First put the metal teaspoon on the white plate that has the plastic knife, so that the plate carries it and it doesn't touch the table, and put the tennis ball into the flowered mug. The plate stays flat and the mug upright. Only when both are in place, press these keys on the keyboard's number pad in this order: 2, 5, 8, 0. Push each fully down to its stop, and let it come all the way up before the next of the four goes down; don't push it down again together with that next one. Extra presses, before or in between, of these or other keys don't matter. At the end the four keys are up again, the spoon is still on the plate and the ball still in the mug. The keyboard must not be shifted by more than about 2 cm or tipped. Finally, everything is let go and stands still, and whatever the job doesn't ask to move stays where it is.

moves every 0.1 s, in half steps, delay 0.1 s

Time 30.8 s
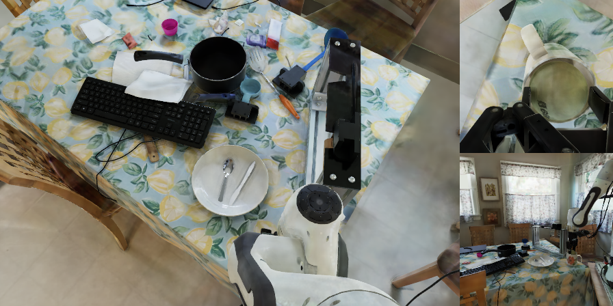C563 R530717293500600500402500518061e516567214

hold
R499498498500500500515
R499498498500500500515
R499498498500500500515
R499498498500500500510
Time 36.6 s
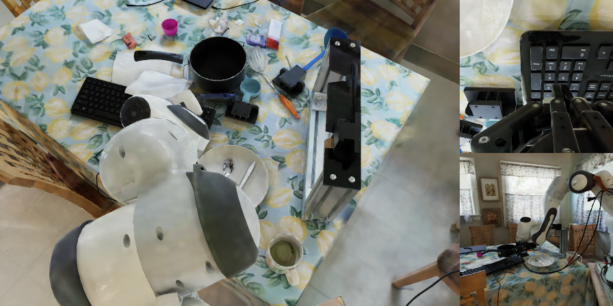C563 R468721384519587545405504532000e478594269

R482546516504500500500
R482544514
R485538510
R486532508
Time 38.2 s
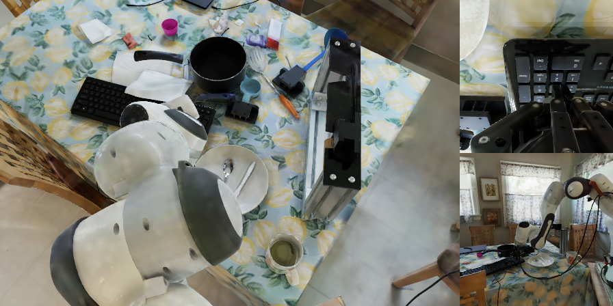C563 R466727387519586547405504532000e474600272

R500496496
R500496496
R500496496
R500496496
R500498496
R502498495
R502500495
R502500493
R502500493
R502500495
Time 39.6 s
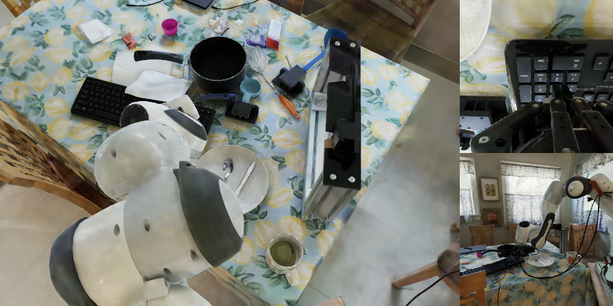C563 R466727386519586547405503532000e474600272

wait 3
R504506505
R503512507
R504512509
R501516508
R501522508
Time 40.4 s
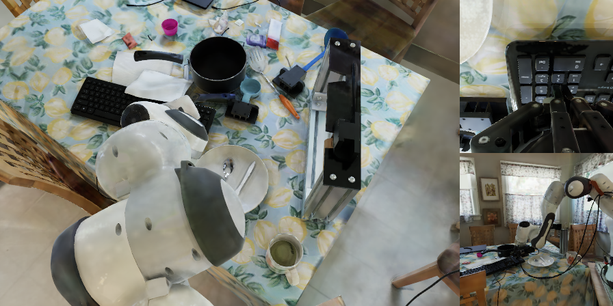C563 R466727386519587546405503532000e474600272

R499526509
R499530509
R497528510
R496522512
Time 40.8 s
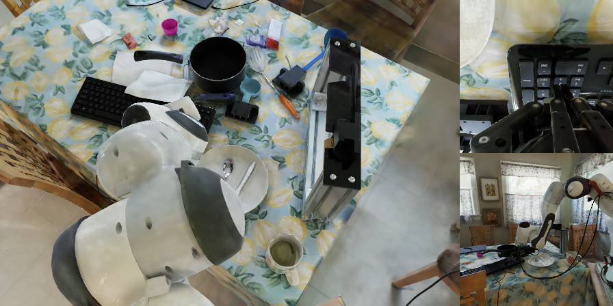C563 R467729385519587546406504533000e474600272

R495518515
R495514515
R495514515
R495514515
R494512517
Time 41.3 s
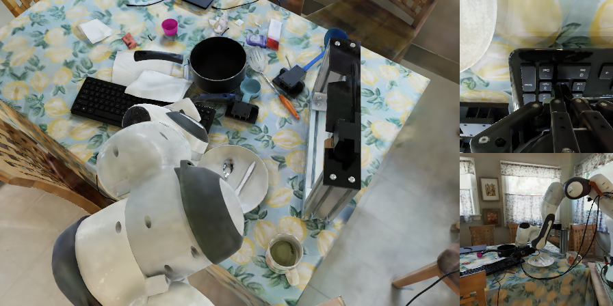C563 R467730385520587545406504532000e474601273

R493510516
R496506512
R499502509
R501500504
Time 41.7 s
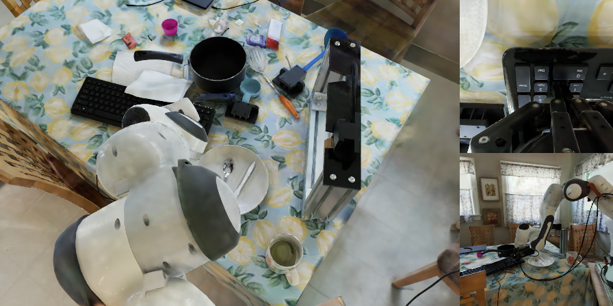C563 R466731387519586546405504531000e473602274

hold
hold
hold
hold
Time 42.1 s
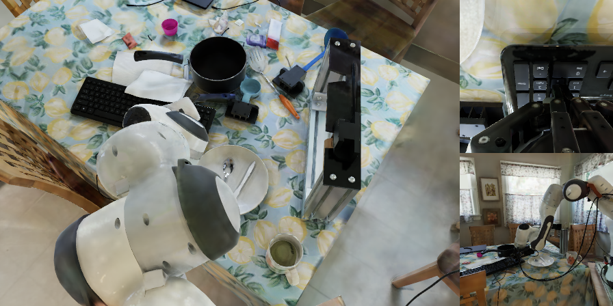C563 R466731388519586547405504531000e473603274

R501484497
R500468500
R504462509
R507456517
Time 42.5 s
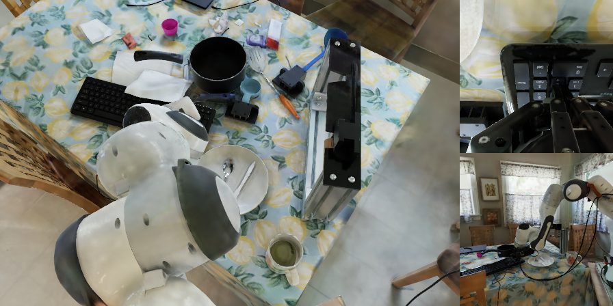C563 R466730388519586547405503532000e473603274

R511464517
R515476516
R509484507495498498500
R504488500495498498500
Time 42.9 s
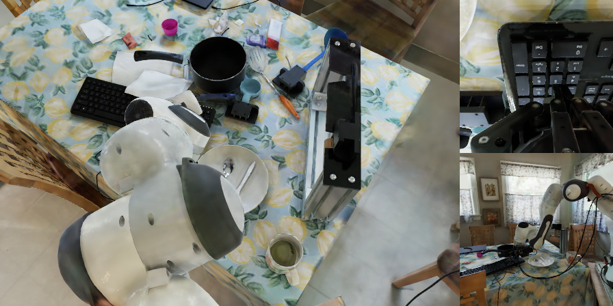C563 R467728392519585549406502533000e474603274

R500488496495498498500
R498490494494498496500
R498496494494498496500
R500502494494498496500
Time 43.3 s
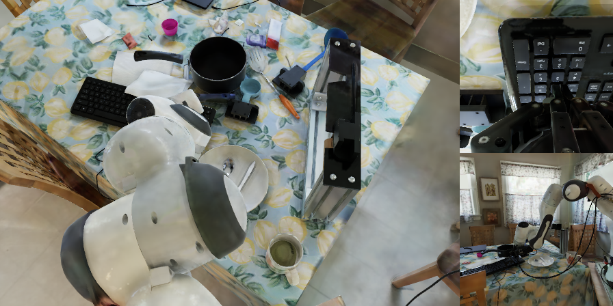C563 R468727392519585548406502533000e475603275

R499502496
R500508496
R501512497
R501512497
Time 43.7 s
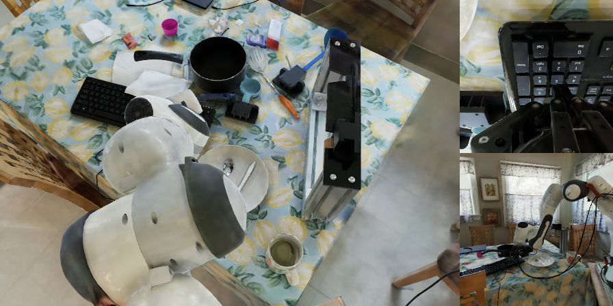C563 R468728392519586548406503533000e475603275

R502514499
R500514500
R499508503
R499506503
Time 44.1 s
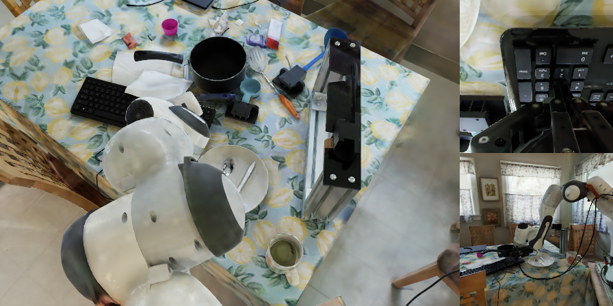C563 R468730391520586547406504533000e475604275

R499504503
hold
hold
hold
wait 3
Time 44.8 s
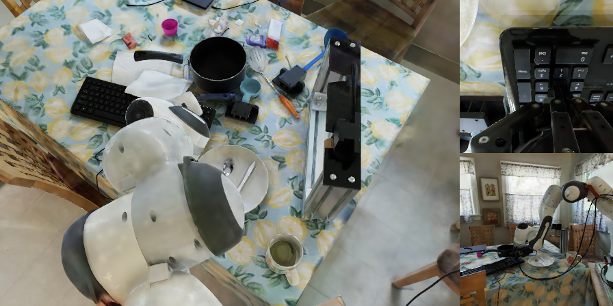C563 R468730392520586547406504533000e474604276

hold
hold
hold
hold
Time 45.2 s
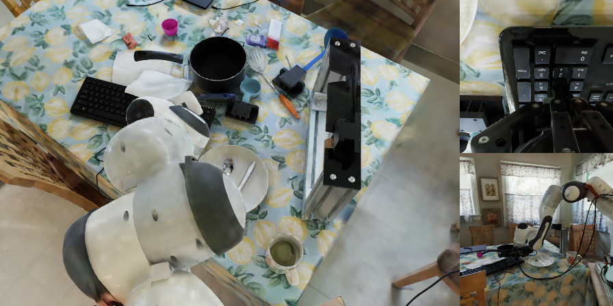C563 R468730392519586547405504532000e475604276

R501484497
R501468497
R503460507
R506456515
R509462518
R509470518
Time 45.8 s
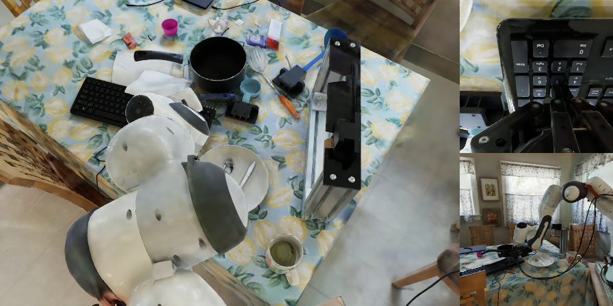C563 R468729394520586547405504532000e476604276

R508474510
R503478503
R500480500
R499482496
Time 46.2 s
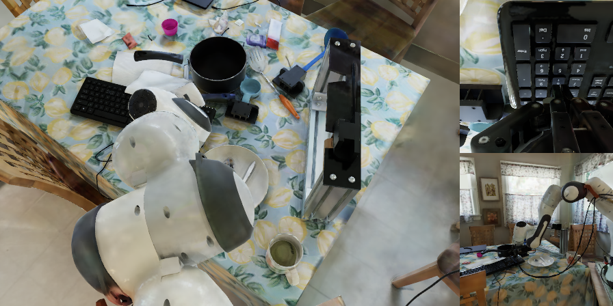C563 R469728396519586547405504532000e477604277

R499488496
R500496496
R502498495
R502504495
R500510496
R500512496
R500514496
R499514498
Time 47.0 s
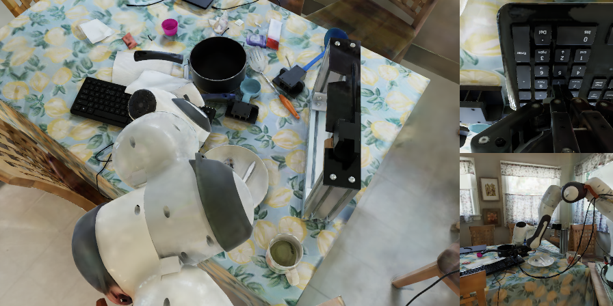C563 R469729396520587546405504532000e477605277

R498510501
R498506501
R496504501
R497504503
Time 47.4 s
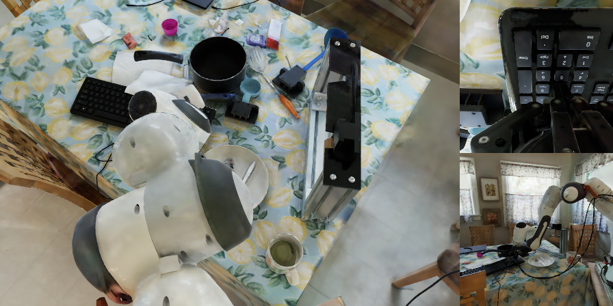C563 R469730395520587546405505532000e477605278

R497504503
R497504503
R497504503
R497504503
R498482501
R500462500
R492452480
R484444459
R475456432
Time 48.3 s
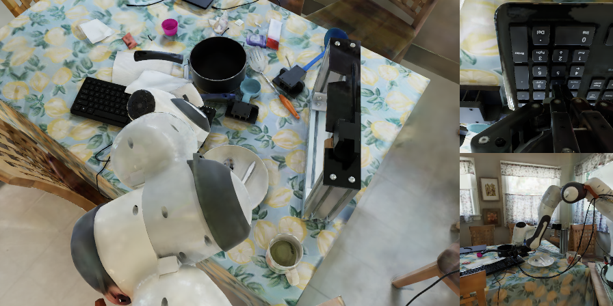C563 R468728396520586547405504532000e476605277

R473472416
R478484412
R489496429
R501504448
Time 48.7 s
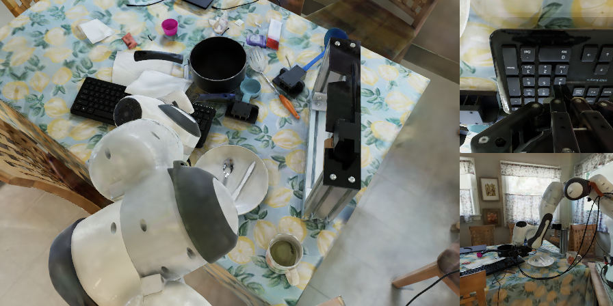C563 R463726389520586547405505532000e472601272

R509498464
R514492475
R512488482
R509486486
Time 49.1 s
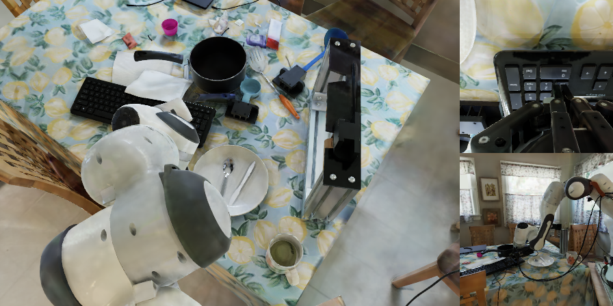C563 R462728385520586546406505533000e471601271

R507494484
R507502484
R507504484
R506508487
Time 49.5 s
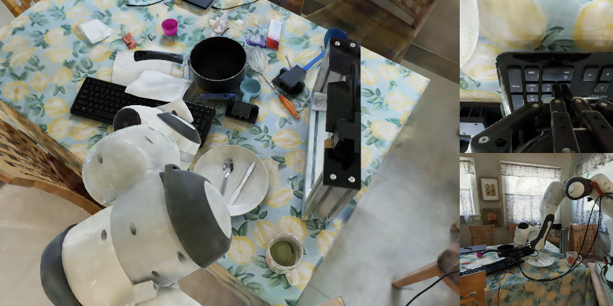C563 R463729385520586546406504532000e471601271

R503510490
R503510492
R502514495
R503516497
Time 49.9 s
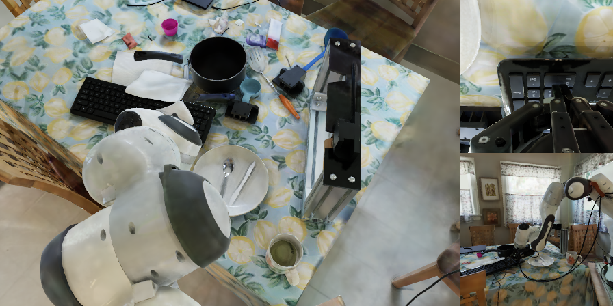C563 R463731384520587546406504533000e470601271

R504510499
R504506499
R504502499
R504502499
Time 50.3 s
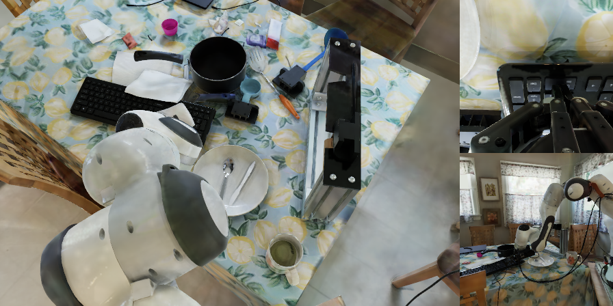C563 R463732383519587546406504533000e470602271

R504502499
R504502499
R504502499
R504502499
R504502499
